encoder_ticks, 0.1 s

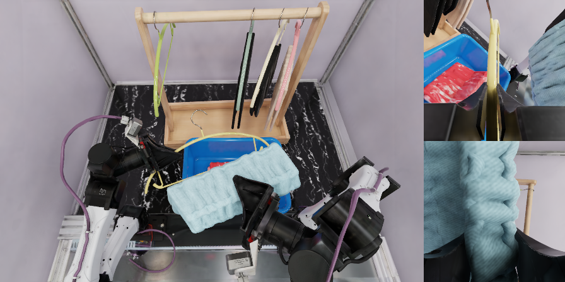R joints 128 79 112 -69 67 -52, -9 -30 483, 53 82 -22, 18 15 97, 45. L joints -9 31 43 -9 57 -39, 147 130 344, 42 -91 2, -74 -33 59, 11. Camera -165 22 957, 50 0 -87, -1 -100 -1
3500,2946,3326,1260,2808,1454,45,1949,2405,2533,1944,2694,1610,11

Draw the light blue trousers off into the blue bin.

3500,2945,3329,1255,2813,1458,0,1950,2405,2536,1945,2695,1606,0
